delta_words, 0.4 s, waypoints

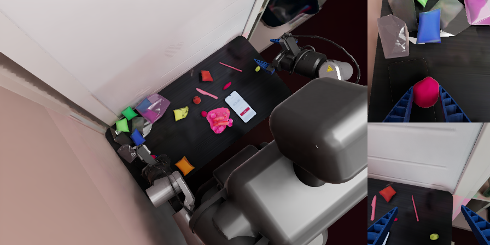R 314 1052 455, -64 57 51, 63 2 77, 101. L -126 1188 39, -29 89 36, 75 -2 66, 37. Camera 1243, 0 99 16, 100 0 0

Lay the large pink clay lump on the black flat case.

L left 19 down 25 near 13 tipnear 3 ccw 4 tipright 2 close 37
